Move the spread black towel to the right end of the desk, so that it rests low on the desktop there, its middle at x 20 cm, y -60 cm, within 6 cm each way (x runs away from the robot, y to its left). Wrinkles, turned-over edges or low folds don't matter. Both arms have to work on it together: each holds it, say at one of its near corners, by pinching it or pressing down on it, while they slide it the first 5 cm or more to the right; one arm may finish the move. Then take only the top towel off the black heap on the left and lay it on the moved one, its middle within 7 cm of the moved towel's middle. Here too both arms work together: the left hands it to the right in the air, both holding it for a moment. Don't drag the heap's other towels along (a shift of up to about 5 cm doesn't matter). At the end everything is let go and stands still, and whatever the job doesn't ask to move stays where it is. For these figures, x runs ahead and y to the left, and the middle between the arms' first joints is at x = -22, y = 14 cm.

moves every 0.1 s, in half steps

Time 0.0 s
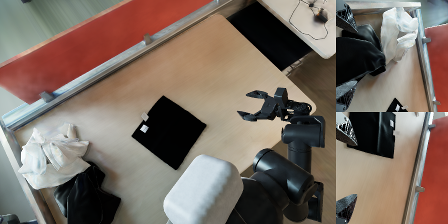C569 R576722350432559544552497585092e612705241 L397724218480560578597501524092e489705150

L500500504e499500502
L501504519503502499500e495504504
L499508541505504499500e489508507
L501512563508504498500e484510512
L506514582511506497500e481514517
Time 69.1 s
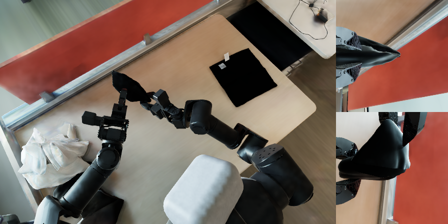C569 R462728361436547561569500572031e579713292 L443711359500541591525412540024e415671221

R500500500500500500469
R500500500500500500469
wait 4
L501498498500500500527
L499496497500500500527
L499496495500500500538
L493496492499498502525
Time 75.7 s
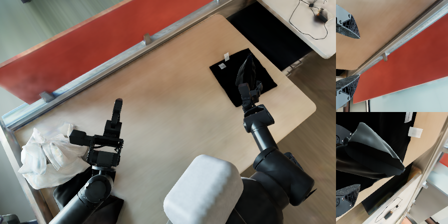C569 R619770405533539586582442495058e606711269 L444694336500542591526412540072e408663200

R498500487
R498496476
R502494469
R502494469
R502494469
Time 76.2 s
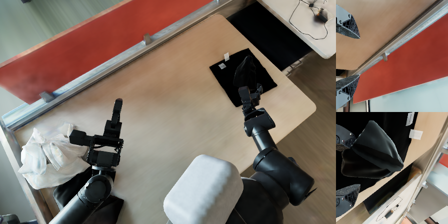C569 R618769399533539586582442495058e608711263 L444694336500542591526412540072e408663200

R502494469e521488475
R502494469e523486476
R498494471
R496472451
R496450431
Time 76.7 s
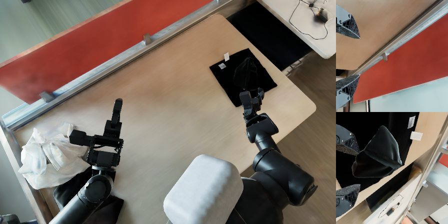C569 R617766391533539586582442495058e611708256 L444694336500542591526412540072e408663200

R499438423502500501522
R499436423502500501522e543454430
R500450436500500500528e544454449
R500460452499498497518
R502480473498500499510
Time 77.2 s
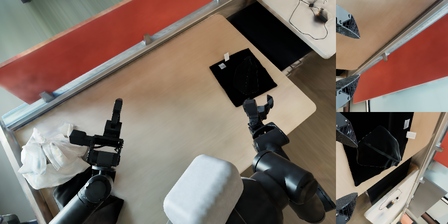C569 R616752374533538586582443495089e619700241 L444694336500542591526412540073e408663200

R502494489
hold
hold
hold
hold
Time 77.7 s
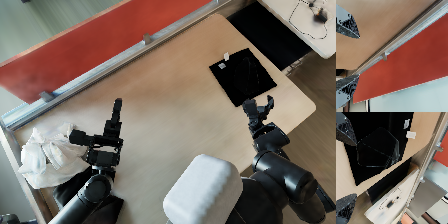C569 R616751373533539586582443495091e619699240 L444694336500542591526412540073e408663200

hold
hold
hold
hold
hold
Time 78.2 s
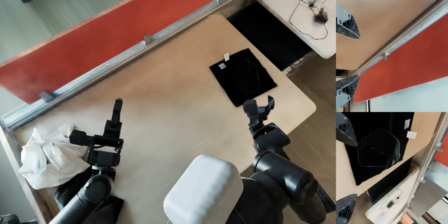C569 R616751373533539586582443494091e619699240 L444694336500542591526412540073e408663200

hold
hold
hold
hold
hold
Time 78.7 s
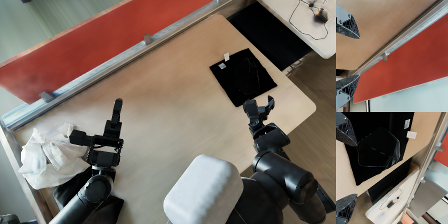C569 R616751373533539586582443494091e619699240 L444694336500542591526412540073e408663200

done
